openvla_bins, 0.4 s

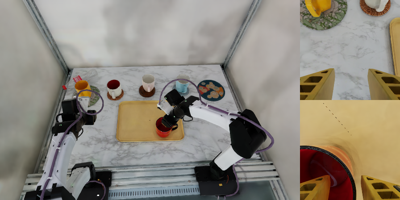R 95 111 922, -29 38 88, 63 -62 47, 35. L -309 70 849, -2 -14 99, 100 -1 2, 36. Camera 897, 1 -57 -82

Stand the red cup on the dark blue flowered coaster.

127 129 128 128 128 128 60 128 128 128 128 128 128 99
